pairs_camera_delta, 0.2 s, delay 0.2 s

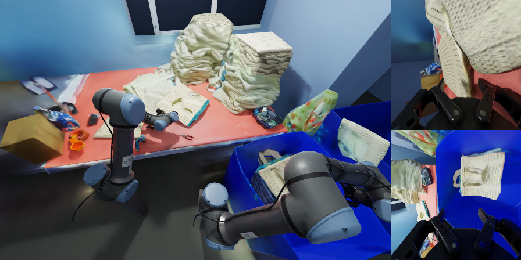R 715 291 818, -28 -5 96, 27 95 12, 87. L -420 -52 1229, -89 12 44, 41 63 66, 87. Camera 980, 0 -63 -78

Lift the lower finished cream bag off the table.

R: position x=+0 y=+0 z=+0 grip=+1 | L: position x=-21 y=-9 z=+5 rotation rx=+0.0 ry=+0.0 rz=+0.0 grip=+1
